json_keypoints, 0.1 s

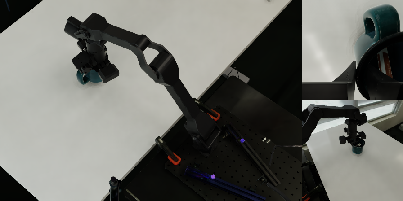R 445 19 94, 3 -4 -100, 95 -31 4, 8. Camera -233 573 1325, 32 -40 -86, -78 -63 0
{"arm": {"points": [440.4, 22.8, 214.0, 431.3, 22.8, 93.5, 457.8, 14.3, 94.7]}}

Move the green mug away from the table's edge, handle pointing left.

{"arm": {"points": [440.7, 23.6, 212.6, 435.8, 22.0, 92.3, 454.9, 15.9, 93.3]}}
